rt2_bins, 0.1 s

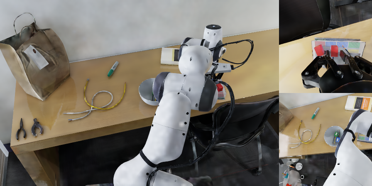R 643 -399 77, -9 -11 -99, 13 98 -12, 44. Camera -342 69 1101, 68 -6 -73, -10 -100 -1

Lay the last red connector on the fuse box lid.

0 133 127 146 131 117 128 131
